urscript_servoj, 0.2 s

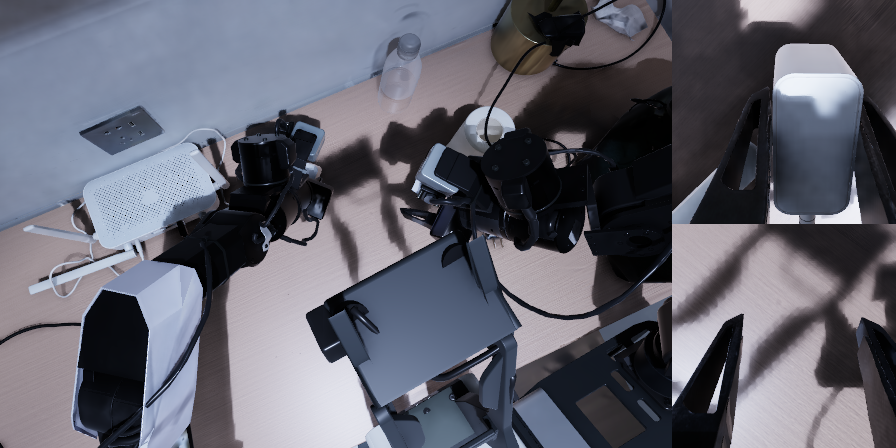R joints 48 77 -33 -25 -24 -10, 308 -134 178, 58 38 -72, 55 -84 0, 46. L joints -42 127 -97 2 10 23, 433 -27 48, 35 -43 -83, -77 -64 0, 28. Camera 242 25 735, 15 -8 -99, -48 -88 0
servoj([0.8314, 1.3513, -0.5694, -0.4385, -0.4131, -0.1739]) # right
rq_move(139) # right
servoj([-0.7271, 2.2151, -1.6976, 0.0266, 0.1669, 0.4075]) # left
rq_move(184) # left

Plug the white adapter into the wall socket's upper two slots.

rq_move(138) # right
servoj([-0.7216, 2.1043, -1.4878, -0.1078, 0.1668, 0.4106]) # left
rq_move(255) # left
